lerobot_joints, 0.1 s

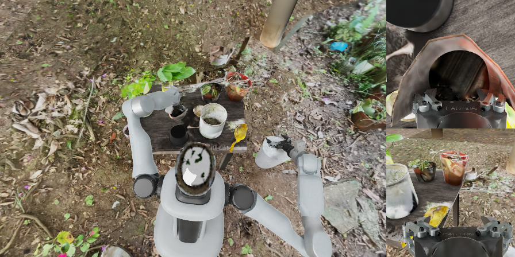R joints -130 28 103 112 64 -34 -34, 416 -452 256, 75 31 -59, 36 -93 -2, 101. L joints 126 75 -55 -72 31 -32 7, 645 174 75, 28 -7 -96, 27 96 1, 83. Camera -169 3 1377, 46 3 -89, 11 -99 2
{"right_j1.pos": -129.8, "right_j2.pos": 28.4, "right_j3.pos": 102.5, "right_j4.pos": 112.2, "right_j5.pos": 64.2, "right_j6.pos": -33.8, "right_j7.pos": -33.6, "right_grip.pos": 100, "left_j1.pos": 125.9, "left_j2.pos": 74.6, "left_j3.pos": -55.5, "left_j4.pos": -72.0, "left_j5.pos": 30.7, "left_j6.pos": -32.5, "left_j7.pos": 7.1, "left_grip.pos": 82}

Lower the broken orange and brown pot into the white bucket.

{"right_j1.pos": -129.8, "right_j2.pos": 28.4, "right_j3.pos": 102.5, "right_j4.pos": 112.2, "right_j5.pos": 64.2, "right_j6.pos": -33.8, "right_j7.pos": -33.6, "right_grip.pos": 100, "left_j1.pos": 118.8, "left_j2.pos": 74.1, "left_j3.pos": -57.0, "left_j4.pos": -79.0, "left_j5.pos": 26.1, "left_j6.pos": -31.1, "left_j7.pos": 11.9, "left_grip.pos": 100}
